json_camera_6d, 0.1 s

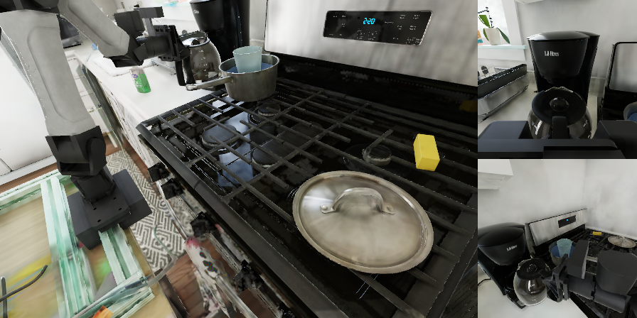R -189 -364 799, 52 -52 68, 85 26 -45, 26. Camera 352, -12 -78 -62
{"arm": {"position": [-0.189, -0.364, 0.799], "rotation": [-0.059, -0.812, -0.580, 0.852, 0.262, -0.454], "gripper": 0.026}}

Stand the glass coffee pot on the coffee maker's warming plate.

{"arm": {"position": [-0.188, -0.368, 0.798], "rotation": [-0.060, -0.814, -0.578, 0.852, 0.260, -0.455], "gripper": 0.000}}
